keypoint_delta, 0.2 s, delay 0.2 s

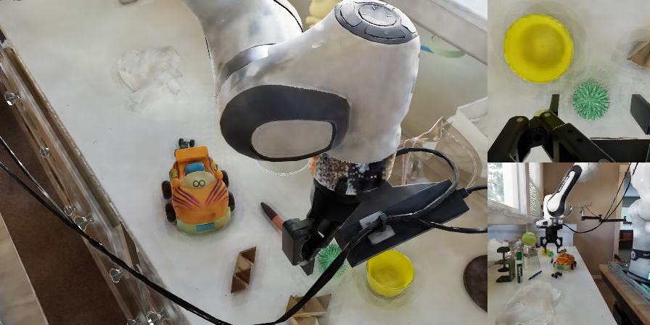R 114 572 373, 2 100 -1, -89 1 -46, 74. Camera 603, 0 73 69, 100 0 0

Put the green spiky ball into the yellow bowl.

R505506500493499503502500505
